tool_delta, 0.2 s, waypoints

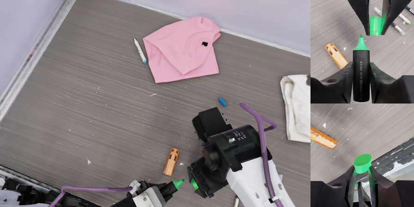R 102 623 17, 4 99 -13, 46 -13 -88, 23. L 22 622 -1, 84 29 46, 50 -9 -86, 26. Camera 740, 0 94 34, 100 1 0

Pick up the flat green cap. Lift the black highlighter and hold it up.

R521488511508493499477 L488509491493487493474
